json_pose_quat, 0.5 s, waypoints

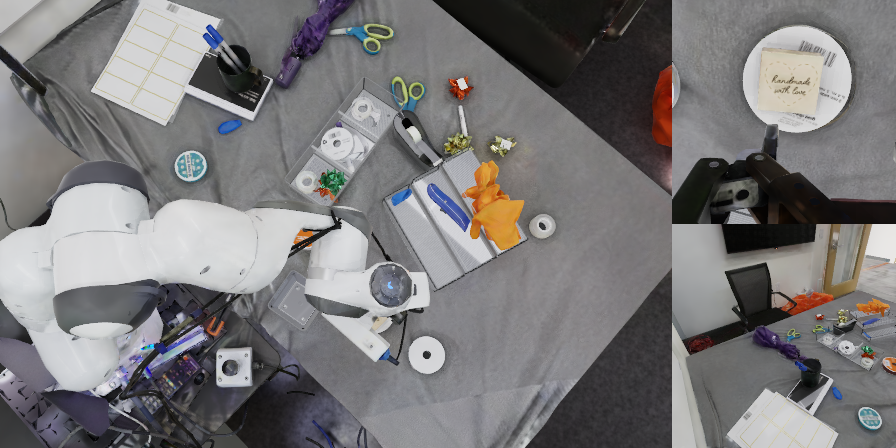R 410 -342 122, 1 3 -100, -3 100 3, 74. Camera 264 -367 1351, 17 16 -97, 70 -72 0
{"arm": {"position": [0.410, -0.342, 0.122], "rotation": [0.007, -0.013, 1.000, 0.016], "gripper": 0.074}}

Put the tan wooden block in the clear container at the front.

{"arm": {"position": [0.402, -0.368, 0.113], "rotation": [-0.002, 0.018, 1.000, -0.001]}}
